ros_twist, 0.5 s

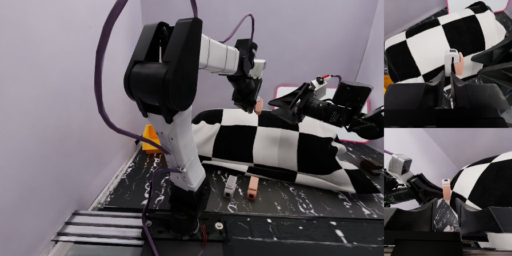R 294 22 243, 74 67 11, 53 -47 -71, 50. L 313 105 232, 71 -46 -53, -54 -84 1, 13. Camera -330 279 406, 93 5 -37, 5 -100 1

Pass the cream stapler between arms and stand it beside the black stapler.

right_twist: {linear: {x: -0.011, y: -0.002, z: 0.004}, angular: {x: 0.00, y: 0.00, z: 0.00}}
right_gripper: {position: 0.044}
left_twist: {linear: {x: -0.024, y: -0.035, z: 0.000}, angular: {x: 0.00, y: -0.02, z: -0.09}}
left_gripper: {position: 0.000}
